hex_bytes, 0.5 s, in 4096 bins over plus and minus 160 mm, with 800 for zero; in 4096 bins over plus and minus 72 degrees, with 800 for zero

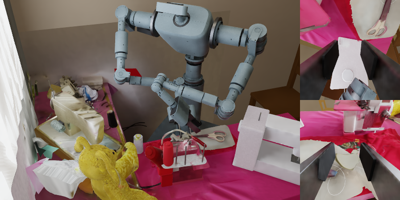R 197 1078 1233, 10 44 -89, -99 0 -12, 45. L 243 968 1165, 69 71 -13, 19 0 98, 39. Camera 1132, 0 56 83, 100 0 0

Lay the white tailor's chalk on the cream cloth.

78E41A99885D8077DFCEF800800800800800800915
